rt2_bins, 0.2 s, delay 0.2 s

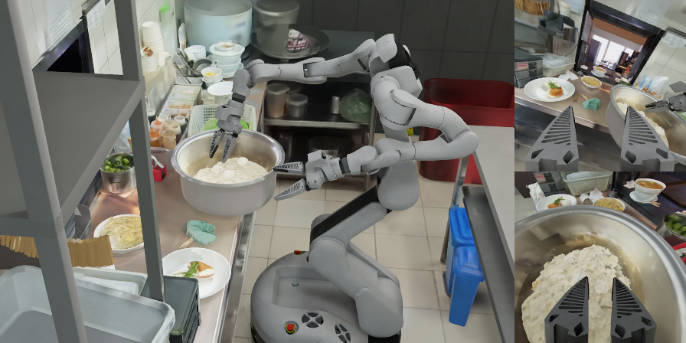R 484 -57 137, 27 48 -83, 87 -49 0, 56. L 218 261 239, 93 0 -36, 13 -94 33, 119. Base. Camera 66 2137 1491, 10 -84 -54, -99 -12 0

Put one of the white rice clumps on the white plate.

0 128 128 126 128 127 129 135 128 128 128 128 128 128 2 128 128 128
